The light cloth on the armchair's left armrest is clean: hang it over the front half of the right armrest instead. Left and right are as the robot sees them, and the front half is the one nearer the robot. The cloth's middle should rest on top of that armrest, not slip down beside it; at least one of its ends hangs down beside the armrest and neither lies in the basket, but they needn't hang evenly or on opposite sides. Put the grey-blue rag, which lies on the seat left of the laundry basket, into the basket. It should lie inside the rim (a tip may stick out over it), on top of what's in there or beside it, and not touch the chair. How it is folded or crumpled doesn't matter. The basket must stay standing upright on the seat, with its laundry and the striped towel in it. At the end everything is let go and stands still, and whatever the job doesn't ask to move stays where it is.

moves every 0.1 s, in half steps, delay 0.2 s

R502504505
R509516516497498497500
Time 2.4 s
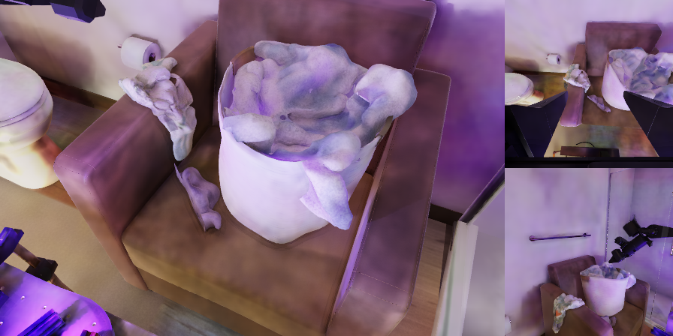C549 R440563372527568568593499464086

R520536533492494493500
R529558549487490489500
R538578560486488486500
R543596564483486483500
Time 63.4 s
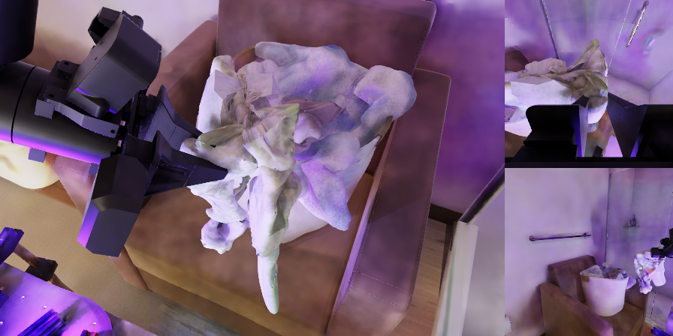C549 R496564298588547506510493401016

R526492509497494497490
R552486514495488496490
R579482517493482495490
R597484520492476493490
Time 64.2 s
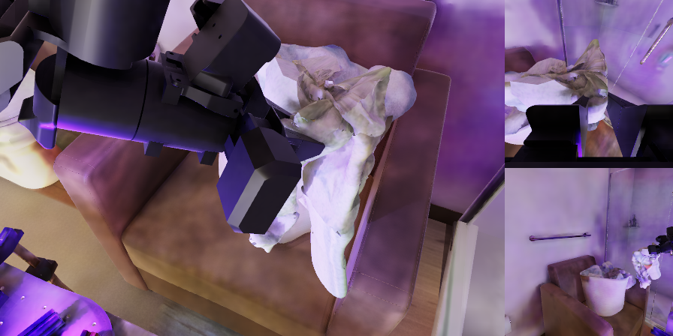C549 R522561303588542522530485406016

R589518502491480488490
R568518501493484491490
R541514498496492494490
R515504501
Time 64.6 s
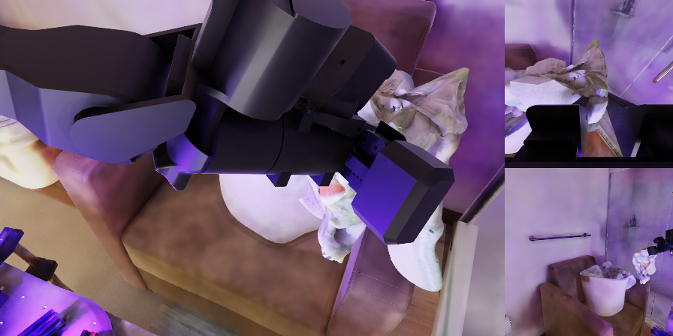C549 R539565303587539532542479412016

hold
hold
hold
hold
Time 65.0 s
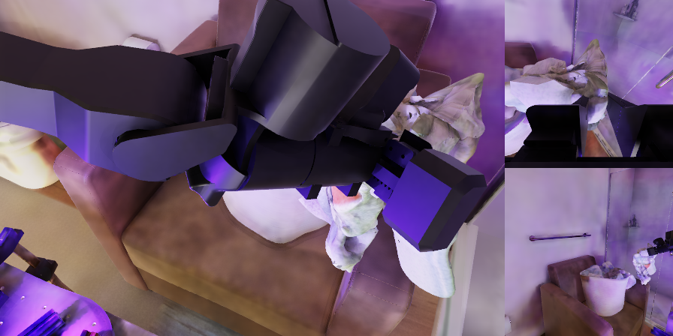C549 R542566303586538533544477413016

hold
hold
hold
hold
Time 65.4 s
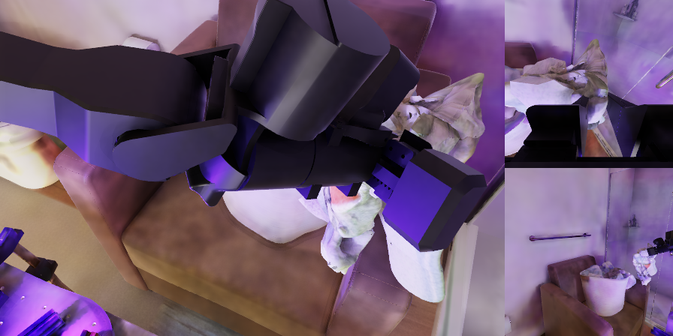C549 R542566303586538533544477413016

hold
hold
hold
hold
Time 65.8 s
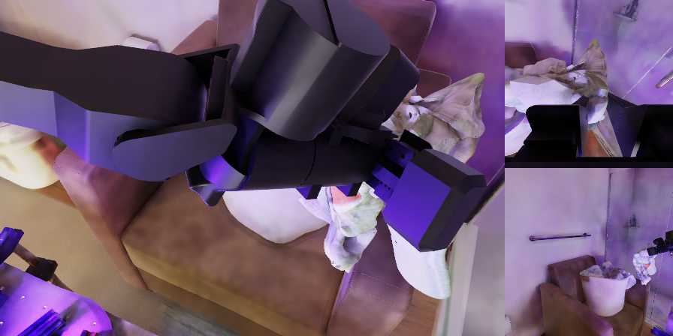C549 R542566303586538533544477413016

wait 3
R501512503
R502524505
R502530507
R502528505
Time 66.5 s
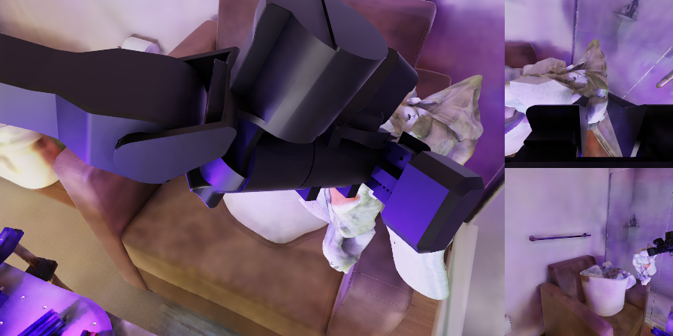C549 R542567303587537533544477413016

R504528506
R504528508
R502530507
R502530507
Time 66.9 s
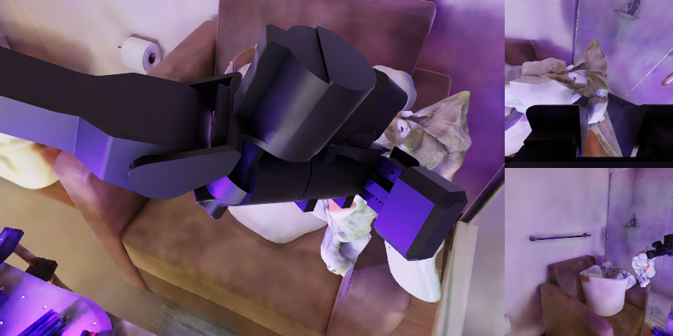C549 R542573305586537534544477413016

R504530508
R504530506
R505530504
R504530506
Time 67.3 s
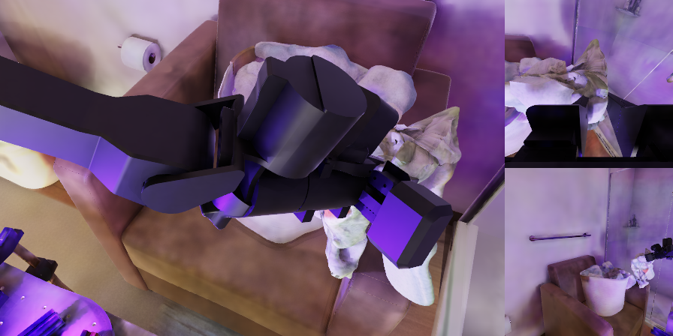C549 R543578306587537533543477413016

R514524503
R522520499
R525520496
R522518497
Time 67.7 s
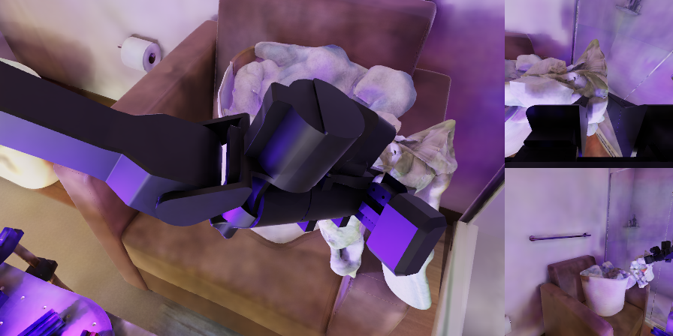C549 R545584306587537533543477413016

R524510494
R528504493
R531500492
R529502491
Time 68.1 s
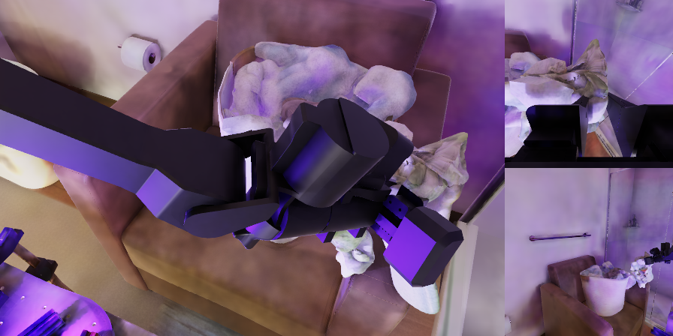C549 R550587305586538533543478413016

R529502491
R529502491
R529500489
R529502491
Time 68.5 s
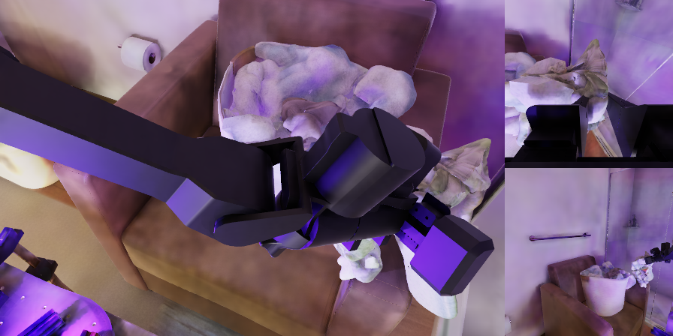C549 R555587304586538533543478413016

R528502493499500502490
R529504491
R526506492501500504490
R525508490
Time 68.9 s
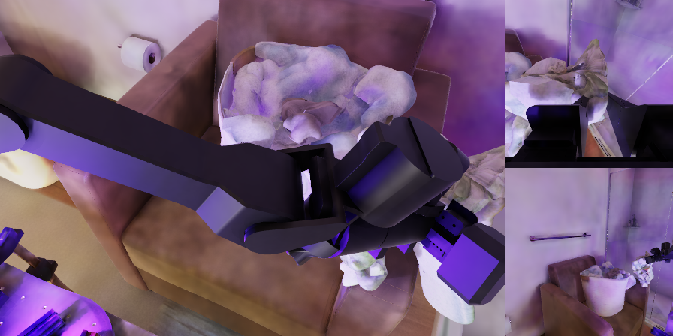C549 R561588302586538533543478413016

R517502495
R512508496501500504490
R512512496501502509490
R514512496500502511490
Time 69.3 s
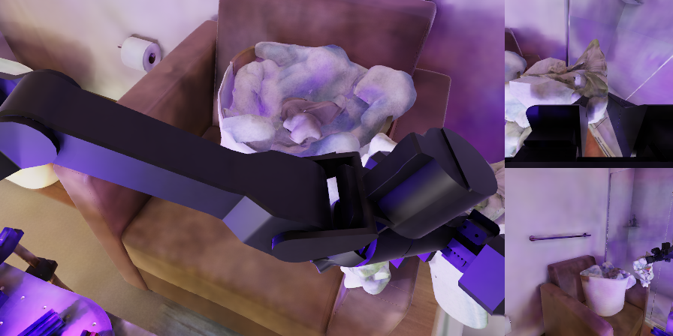C549 R565589300585540533544479412016

R511514498501502509490
R508512496501504509490
R507514498501502509490
R504512499501502509490
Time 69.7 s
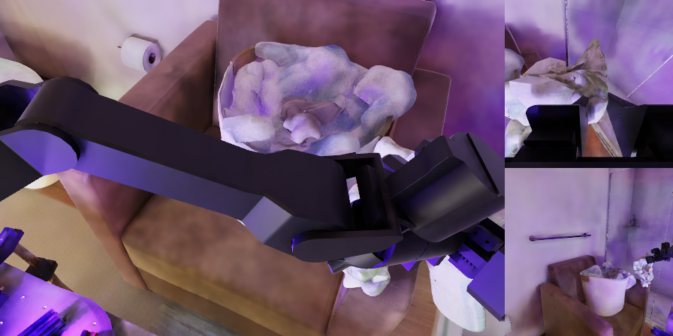C549 R567592300583546532544483412016

R503512497501502509490
R503506499502502507490
R504506501500502506490
R503508499500502506490
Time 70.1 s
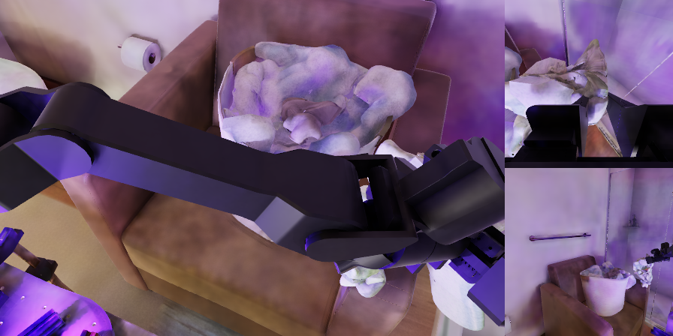C549 R568594299580550531543486411016

R503510499502502507490
R502510501502502507490
R503510499500502506490
R502506501501500504490
